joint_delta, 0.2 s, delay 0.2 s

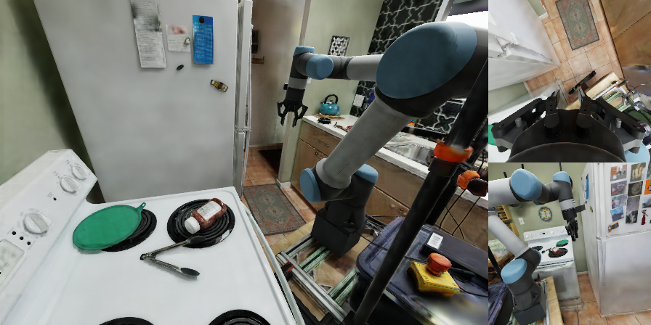R joints -201 -116 119 -97 -89 19, 352 9 303, 9 -2 -100, -64 -76 -5, 41. Camera -249 696 539, 71 -53 -46, -57 -82 5

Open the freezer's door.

R537513528388495503486
